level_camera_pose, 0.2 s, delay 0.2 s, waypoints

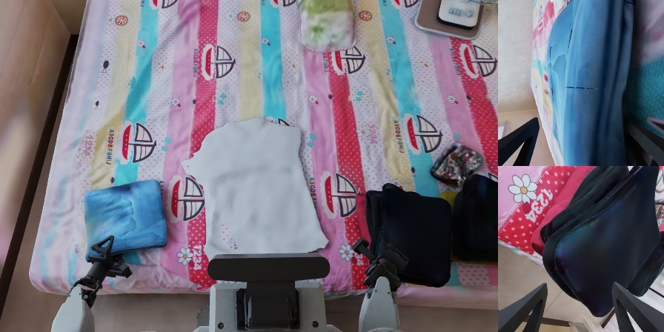R 407 1179 216, 38 84 39, 59 -55 59, 65. L -479 1350 298, 25 42 87, 10 89 -45, 81. Camera 1418, -1 91 41, 100 1 0
R602795304538584539559445559065 L380838325525542587510589455081

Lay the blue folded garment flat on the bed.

R602795304538583540559445559066 L379838324524543587510588453082
